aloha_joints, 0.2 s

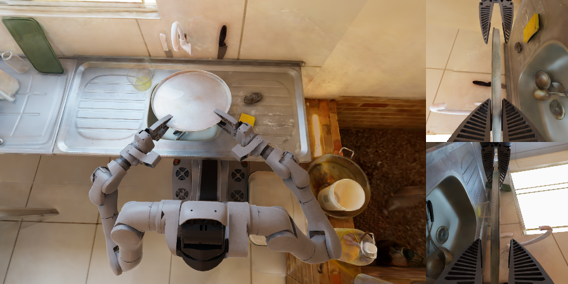R joints -120 -46 24 -152 -21 13 30, 410 -30 526, 63 77 -11, 17 0 99, 53. L joints 122 9 -44 -154 17 -33 -54, 388 168 527, 81 -58 -13, -16 -1 -99, 19. Camera -16 -23 1402, 34 1 -94, 4 -100 0
[2.123, 0.153, -0.773, -2.694, 0.295, -0.578, -0.948, 0.16, -2.088, -0.801, 0.414, -2.648, -0.363, 0.231, 0.530, 0.44]

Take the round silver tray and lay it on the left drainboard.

[2.123, 0.153, -0.773, -2.694, 0.295, -0.578, -0.947, 0.00, -2.121, -0.783, 0.459, -2.647, -0.347, 0.265, 0.533, 0.46]
